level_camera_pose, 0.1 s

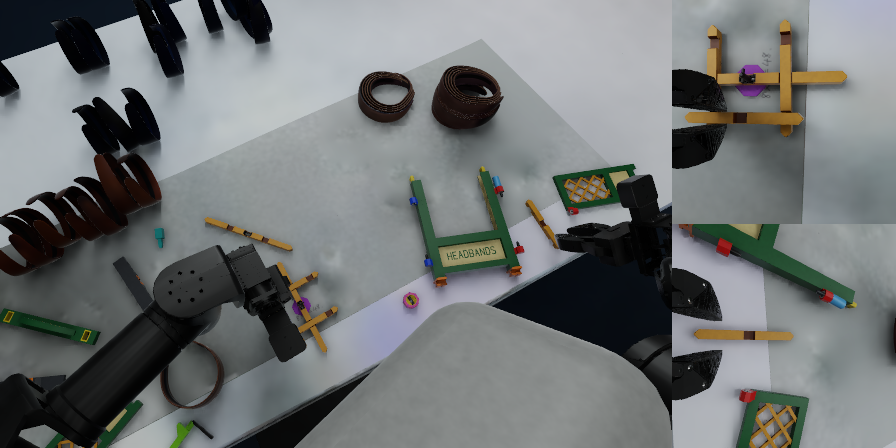R 500 822 312, -21 87 46, 91 0 41, 30. L -125 835 162, 0 100 2, -87 1 -49, 12. Camera 872, 0 93 38, 100 0 0
R625706328479587546591500541030 L469709291500600502413501451012

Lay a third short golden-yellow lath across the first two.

L469710291500600502413501451000
